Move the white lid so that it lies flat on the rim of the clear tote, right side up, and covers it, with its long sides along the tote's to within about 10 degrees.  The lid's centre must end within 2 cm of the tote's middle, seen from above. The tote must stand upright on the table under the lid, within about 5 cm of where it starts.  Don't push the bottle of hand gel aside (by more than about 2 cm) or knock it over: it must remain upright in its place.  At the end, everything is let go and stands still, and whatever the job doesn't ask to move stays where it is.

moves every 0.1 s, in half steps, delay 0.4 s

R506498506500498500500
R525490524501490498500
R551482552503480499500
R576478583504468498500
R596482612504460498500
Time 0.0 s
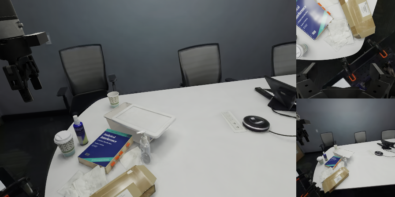C528 R410555365502600500525499403085

R610490635505454496500
R619502654505450496500
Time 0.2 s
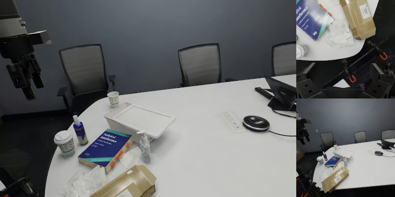C528 R414554369503600501530500405085

R620520669505446496500
R614538679505446496500
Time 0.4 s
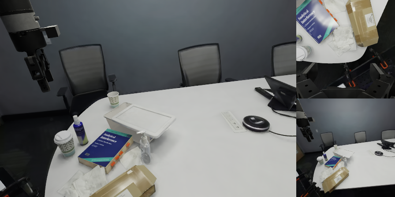C528 R422551378504600502541500409085

R604554680505448496500
R589566673505450496500
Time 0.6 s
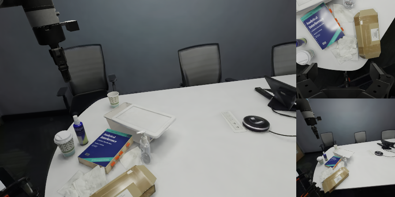C528 R430551388505600504551501414085

R573574657503454495500
R555572634503462495500
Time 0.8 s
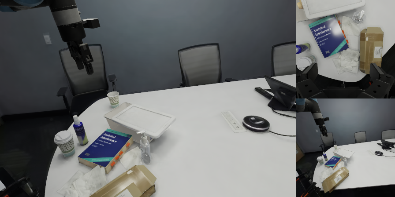C528 R441553403505600506565501424085

R537560602502472497500
R520542564501482498500
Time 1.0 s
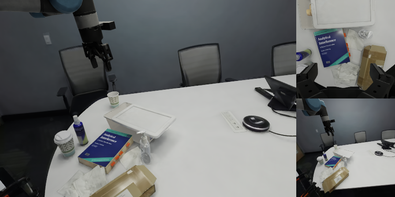C528 R453559423506599510579501439085

R507522527500490500500
R500508507
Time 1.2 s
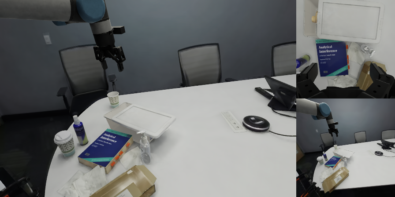C528 R459565436506599511586500449085

R497504501
R497504501
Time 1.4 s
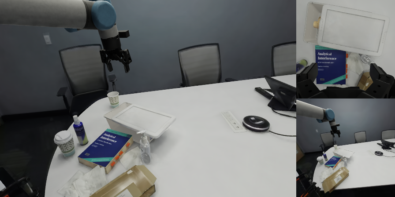C528 R461569442506599512589500454085

R497504501
R497504501
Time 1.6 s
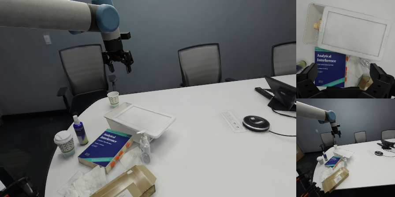C528 R462570444506599512590500456085

R497504501
hold
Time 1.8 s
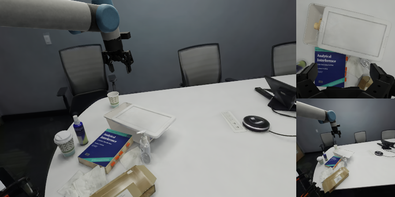C528 R462570444506599512590500457085

hold
R500504500
R508510498500496500500
R520518498498488499500
R534528497497482498500
R546536497495476497500
R557544495495472497500
R565550493495466497500
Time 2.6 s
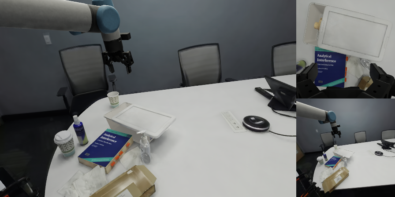C528 R462571444506599512591500458085

R572558490495462497500
R578564487495458497500
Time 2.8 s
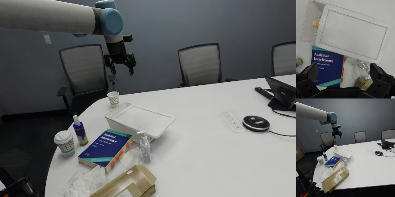C528 R465574444506599511593499464085

R581568481493456496500
R585572479493454496500
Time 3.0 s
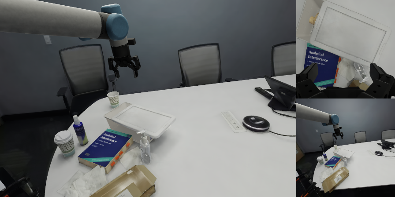C528 R469578444505599510596498473085

R584576476493452496500
R587580473495450497500
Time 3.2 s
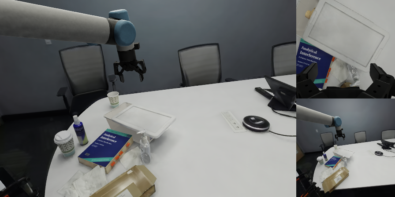C528 R477586443504600509599497489085

R584582469494450499500
R583584466494450499500
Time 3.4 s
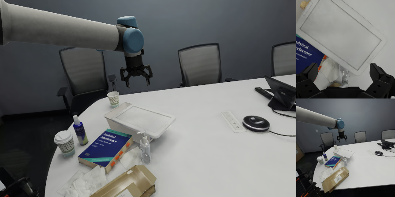C528 R482591442504600508600496500085

R579582466494452499500
R574580463496454500500
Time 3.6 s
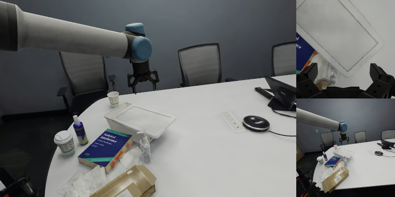C528 R491600439503600506598496520085

R568576464496456500500
R564574464497460501500
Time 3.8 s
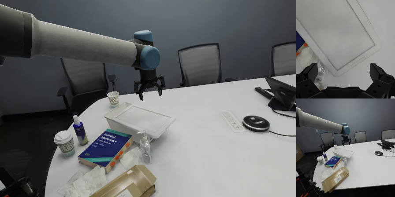C528 R498608436502600504593496536085

R558568465497462501500
R551560466497468501500
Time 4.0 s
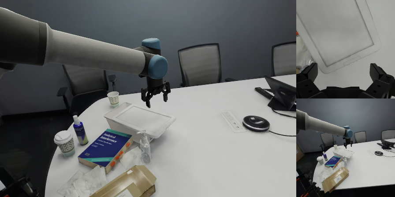C528 R504616433502600503587497550085

R544552470497472501500
R536542475498478499500
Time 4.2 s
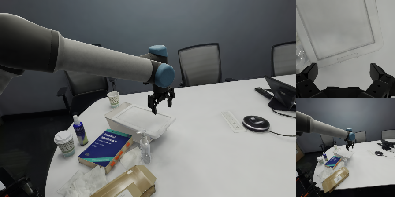C528 R509623430501600502579498561085

R528530482498482499500
R520516486498490499500
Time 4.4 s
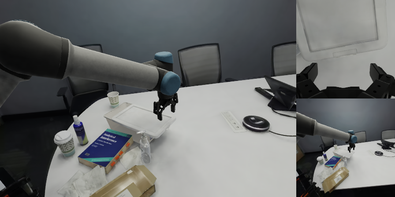C528 R512627428500600501574499568085

R512506491
R509500494
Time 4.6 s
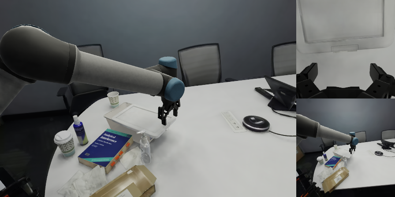C528 R515632426499600500568500574085

R505500496
R505500496
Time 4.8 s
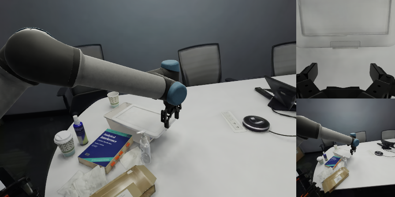C528 R517635424499600500563500577085

R505500496
R504500498
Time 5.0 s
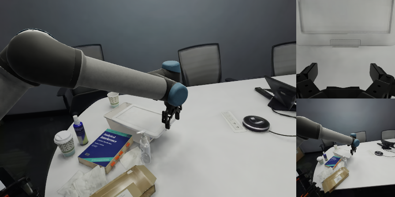C528 R518635424499600500563501578085

hold
hold
